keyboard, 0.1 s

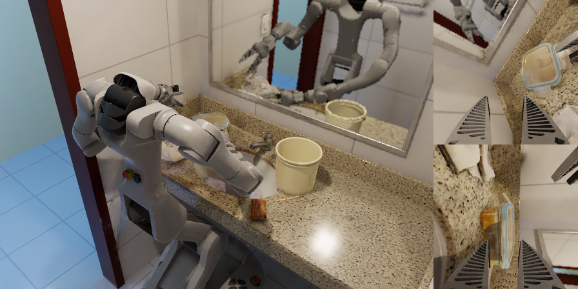R -8 1018 1614, -22 14 96, -3 -99 14, 60. L -181 866 1675, 36 53 77, 20 76 -62, 72. Camera 1087, 0 56 83, 100 0 0

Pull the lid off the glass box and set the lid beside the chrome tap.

R> f1 w1 x1 L> x1
